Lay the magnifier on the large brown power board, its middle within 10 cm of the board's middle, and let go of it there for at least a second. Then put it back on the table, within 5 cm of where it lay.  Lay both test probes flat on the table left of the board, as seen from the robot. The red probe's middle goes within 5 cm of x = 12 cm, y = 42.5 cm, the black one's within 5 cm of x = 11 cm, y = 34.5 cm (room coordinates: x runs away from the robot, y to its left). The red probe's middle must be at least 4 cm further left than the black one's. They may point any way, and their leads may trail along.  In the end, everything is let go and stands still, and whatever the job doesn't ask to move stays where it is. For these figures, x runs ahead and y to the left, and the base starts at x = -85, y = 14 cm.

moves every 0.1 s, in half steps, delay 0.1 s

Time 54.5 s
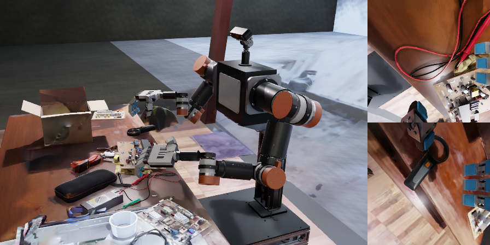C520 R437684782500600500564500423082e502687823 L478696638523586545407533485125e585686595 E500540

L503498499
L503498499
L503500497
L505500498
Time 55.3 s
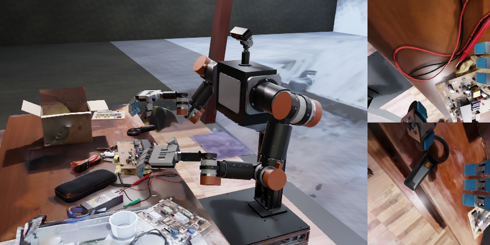C520 R437684782500600500564500423082e502687823 L479696637523586545407533485125e586687598 E500540

hold
hold
hold
hold
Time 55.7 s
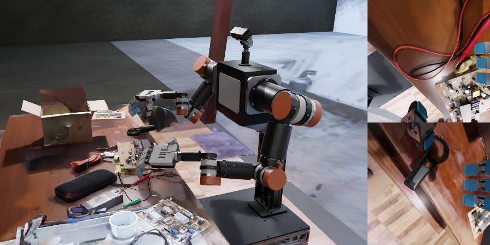C520 R437684782500600500564500423082e502687823 L479696637523586545407533484125e586687599 E500540

hold
hold
L490498494
L478496489
L483496493
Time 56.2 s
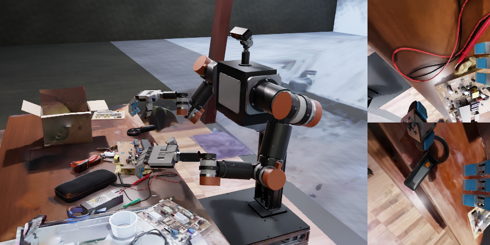C520 R437684782500600500564500423082e502687823 L478696636523586545407533484125e585687599 E500540

L494498487
L497498475
L498498482
L508500490
